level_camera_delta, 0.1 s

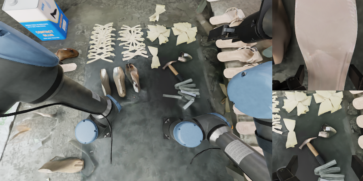R 321 341 284, 3 89 46, 100 0 -6, 88. L -566 689 334, 0 100 0, -23 0 97, 75. Camera 751, -2 97 23, 100 2 0

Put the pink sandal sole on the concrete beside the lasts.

L500512499500500500459
